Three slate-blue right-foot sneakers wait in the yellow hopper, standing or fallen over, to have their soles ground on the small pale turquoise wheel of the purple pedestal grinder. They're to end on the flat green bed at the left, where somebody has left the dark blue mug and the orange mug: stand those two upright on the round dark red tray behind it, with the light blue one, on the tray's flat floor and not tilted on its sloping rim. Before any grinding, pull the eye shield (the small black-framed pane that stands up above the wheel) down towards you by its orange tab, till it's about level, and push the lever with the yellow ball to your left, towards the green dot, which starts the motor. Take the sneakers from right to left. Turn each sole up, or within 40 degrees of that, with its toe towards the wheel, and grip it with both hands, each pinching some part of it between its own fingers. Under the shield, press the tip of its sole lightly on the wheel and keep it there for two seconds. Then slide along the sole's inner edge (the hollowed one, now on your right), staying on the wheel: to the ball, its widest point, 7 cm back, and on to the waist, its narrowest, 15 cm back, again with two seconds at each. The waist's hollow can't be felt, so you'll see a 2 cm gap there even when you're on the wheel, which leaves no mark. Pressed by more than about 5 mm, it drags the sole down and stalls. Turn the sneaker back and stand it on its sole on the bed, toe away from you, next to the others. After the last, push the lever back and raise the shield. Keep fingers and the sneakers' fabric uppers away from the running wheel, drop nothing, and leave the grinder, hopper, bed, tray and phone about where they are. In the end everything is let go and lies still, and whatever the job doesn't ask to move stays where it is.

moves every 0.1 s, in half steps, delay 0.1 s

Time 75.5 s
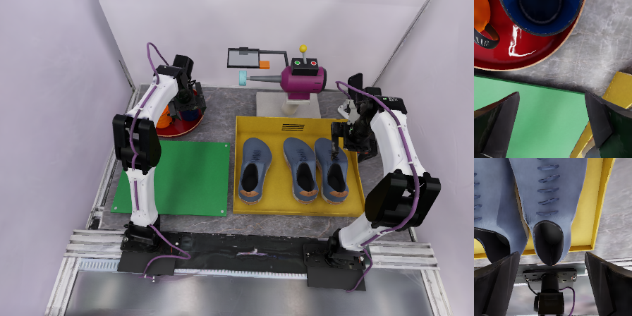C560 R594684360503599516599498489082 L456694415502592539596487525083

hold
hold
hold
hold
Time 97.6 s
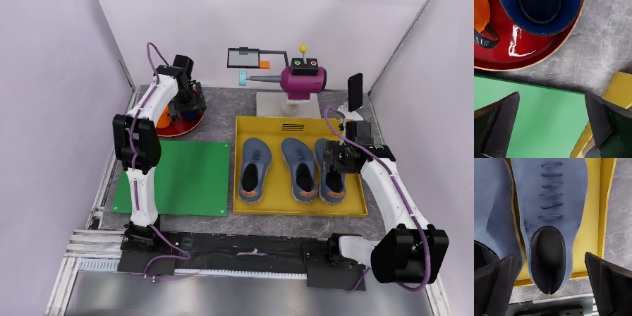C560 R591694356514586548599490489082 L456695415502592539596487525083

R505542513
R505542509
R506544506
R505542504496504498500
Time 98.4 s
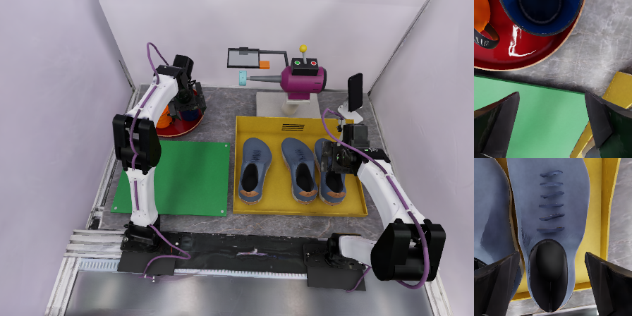C560 R591699359515585551599490488082 L456695415502592539596487525083

R504534500495504499500
R503530498495504499500
R504532495495504499500
R504532495494504497500
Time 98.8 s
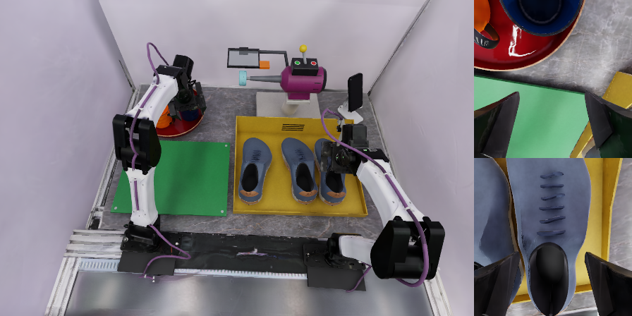C560 R592700360515585551599490488082 L456695415502592539596487525083

R504528495495502499500
R503516498496502498460
R503514498496502498460
R503512498496502498460
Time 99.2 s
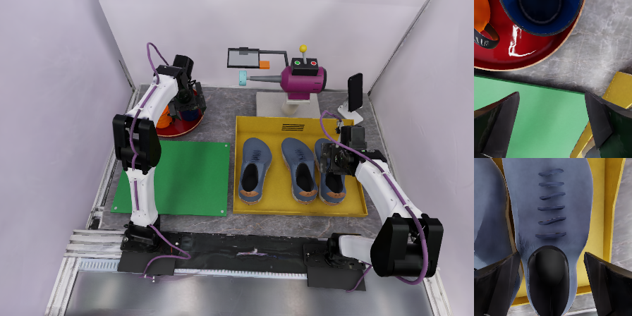C560 R592702359516585550599489487079 L456695415502592539596487525083

R503510498497502499460
R503510498497500499460
R501510497497500499460
R501510497
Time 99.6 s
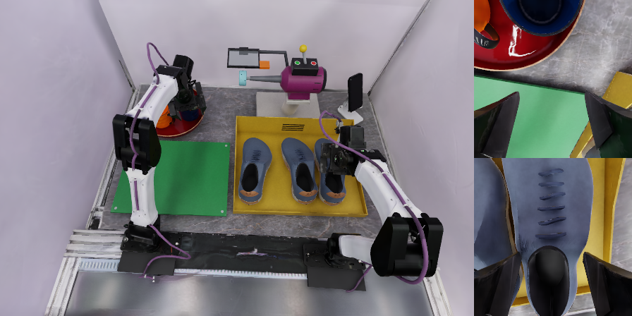C560 R592702359516585550598489487078 L456695415502592539596487525083

R501510497
R502510496
R503510498
R501510497
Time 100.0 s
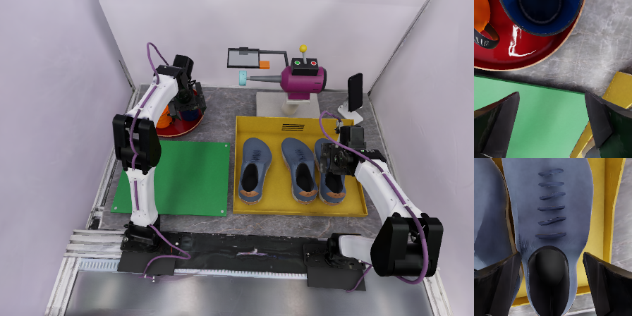C560 R592702359516585550598489487078 L456695415502592539596487525083

R501510497
R501510497
R503510498
R502510499
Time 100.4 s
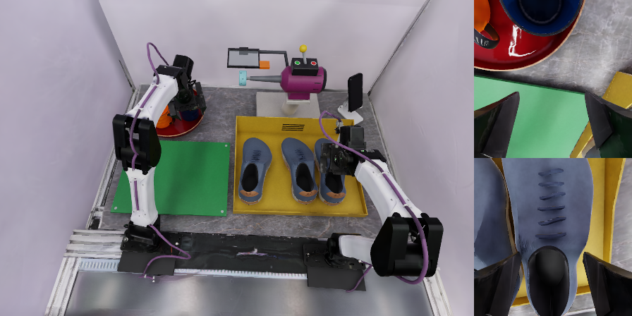C560 R592702359516585550598489487078 L456695415502592539596487525083

R502510499
R501510497
R501510497
R501510497
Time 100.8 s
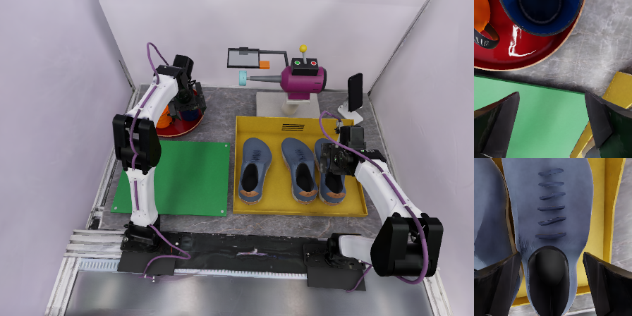C560 R592702359516585550598489487078 L456695415502592539596487525083

R502510499
R503510498
R502510499
R502510499
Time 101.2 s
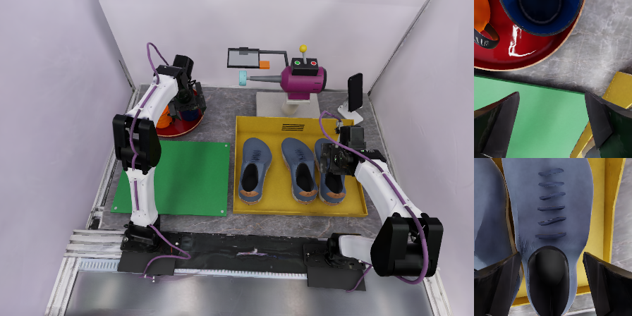C560 R592702359516585550598489487078 L456695415502592539596487525083

R501510497
R502510499
R502510499
R502510499
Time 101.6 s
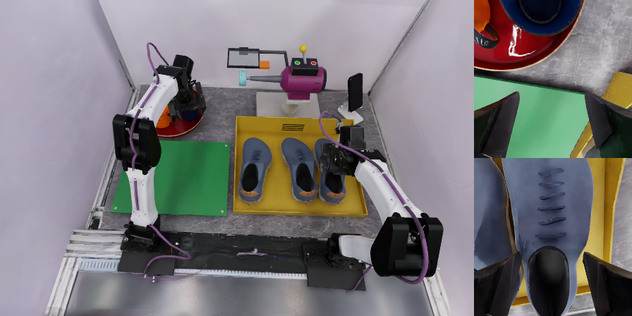C560 R592702359516585550598489487078 L456695415502592539596487525083

R502510499
R502510499
R501510497
R502510499
